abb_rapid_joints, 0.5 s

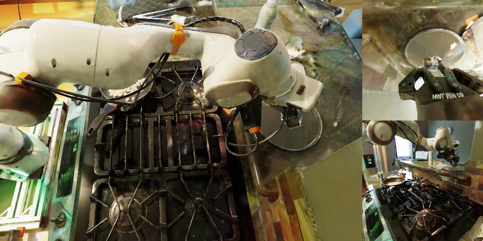R joints -2 44 1 -65 0 143 -3, 893 -10 220, 56 1 -83, -2 100 0, 44. Camera 559 -309 798, 3 46 -89, 100 -5 0
MoveAbsJ [-1.8,43.7,1.5,-64.8,0.1,143.5,-3.1], vmax, fine, tool0;
g_MoveTo 43.6;

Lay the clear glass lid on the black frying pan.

MoveAbsJ [4.2,22.6,-1.8,-92.8,-5.1,150.0,8.6], vmax, fine, tool0;
g_MoveTo 4.2;
